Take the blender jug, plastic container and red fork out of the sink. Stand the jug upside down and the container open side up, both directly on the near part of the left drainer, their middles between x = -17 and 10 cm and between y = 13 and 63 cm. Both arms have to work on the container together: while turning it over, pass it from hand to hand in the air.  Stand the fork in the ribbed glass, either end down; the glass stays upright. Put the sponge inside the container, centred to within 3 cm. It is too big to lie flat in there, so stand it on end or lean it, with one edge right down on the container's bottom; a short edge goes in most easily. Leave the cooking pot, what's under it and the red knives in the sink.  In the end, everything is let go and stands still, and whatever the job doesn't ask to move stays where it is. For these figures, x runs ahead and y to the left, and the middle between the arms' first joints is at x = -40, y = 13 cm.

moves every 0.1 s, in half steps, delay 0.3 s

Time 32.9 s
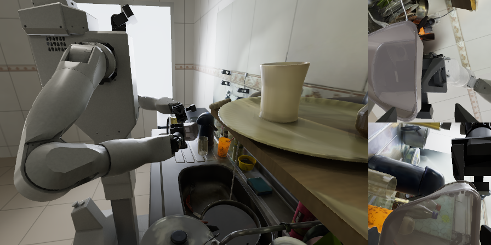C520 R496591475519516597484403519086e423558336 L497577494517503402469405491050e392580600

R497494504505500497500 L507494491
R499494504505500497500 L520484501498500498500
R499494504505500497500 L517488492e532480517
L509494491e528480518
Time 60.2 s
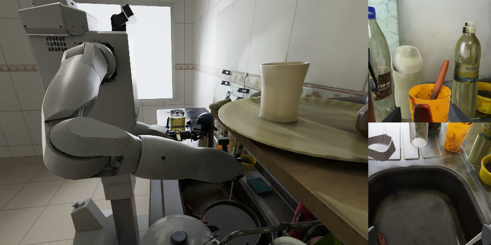C520 R541604423501548588600493502089e446543334 L534611523599486502502500400043e373603534

R529530533467500491500 L496438501
R531530533467500491500 L493438503
R529530533465500491500 L489438508502502502500
R529528533465498491500 L484438512
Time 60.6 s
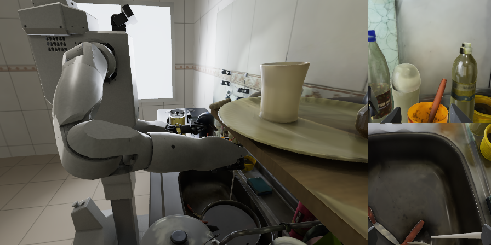C520 R546612427505569572599489504089e451546338 L534599522599486501501500400043e372603534

R531526533467498491500e538532544 L477440517502504502500
R533526533467500491500e540532546 L473444516499506504500
R529532535465502491500 L467448519501508504500
R525536532465500493500 L464452523501508504500
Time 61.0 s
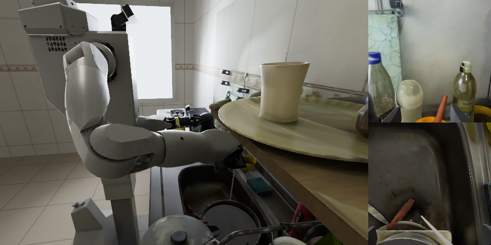C520 R551619431509585551599485508089e458551345 L532586524599487501501501400043e370603536

R537528534465500491500 L462454523501508506500
R546524533465500491500 L462456523501508506500
R558522533469500491500 L463456519501508504500
R568520534471500492500 L465460519501506504500
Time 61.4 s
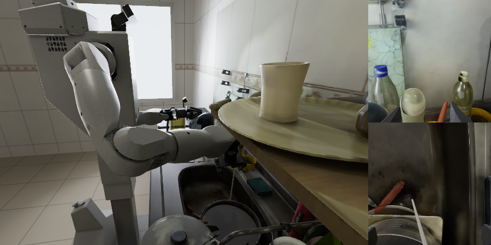C520 R556627436514595527598482512089e466556354 L526576528599490496496501400043e366601542

R557512525479500493500 L474474514501504504500
R561502523488500496500 L478476511501506504500
R568502518490500497500 L478474511501506504500
R582504506488502496500 L474472514501506504500e481492515
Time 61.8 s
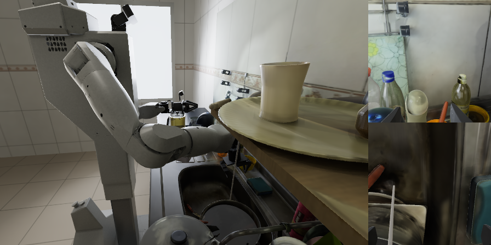C520 R566633441519598505597480516089e477558367 L520567532599493492492501400043e361599547

R551498512494500497500 L483480508
R548496515496498497500 L483484508
R551502514496498499500 L482482509499504504500
R556508504 L479480507499506504500
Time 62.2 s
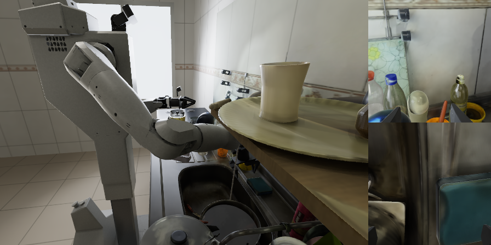C520 R579634442521598497597480516089e485558377 L516562535599495488488502401043e359598551

R545502511496500499500 L484478512
R533498511 L489488504
R517502509e505508523 L487488504500504502500
R506512503 L485486504
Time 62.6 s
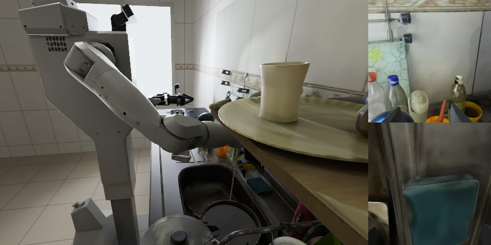C520 R588636443521598495597480517089e490557386 L513558537599497486486501401043e357597553

R496520499 L487486506502504502500
R494520497 L489490506
R494518497 L489490504
R498516500 L490490502499502504500
